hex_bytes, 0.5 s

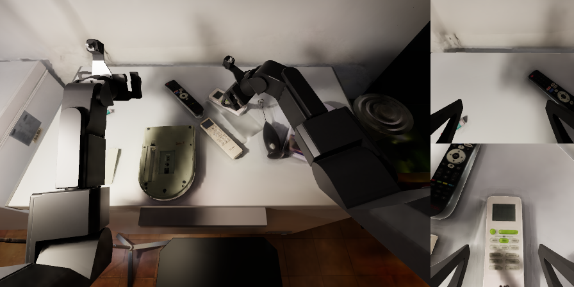R 57 484 472, -48 80 36, 59 -1 81, 82. L -269 385 435, -1 50 86, 100 1 0, 99. Base. Camera 530, 0 86 51, 100 0 0

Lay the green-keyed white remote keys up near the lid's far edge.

7FE80C8427E97FC8002E8800800800800800800027800800800
